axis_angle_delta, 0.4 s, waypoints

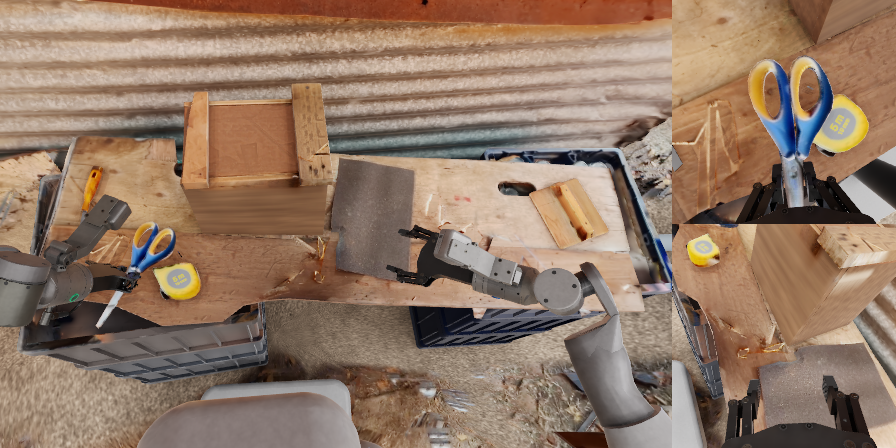R 367 -220 188, 45 71 -53, 89 -36 27, 59. L 365 257 94, 35 -21 -91, -42 -91 5, 20. Camera 118 -10 889, 39 -13 -91, -6 -99 12

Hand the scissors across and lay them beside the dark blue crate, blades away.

right position: -0.8 3.8 -0.7; rotation: -0.24 0.11 0.97 15.6; gripper: 5.9
left position: -3.0 -8.1 -0.1; rotation: -0.06 -0.10 -0.99 27.5; gripper: 0.0
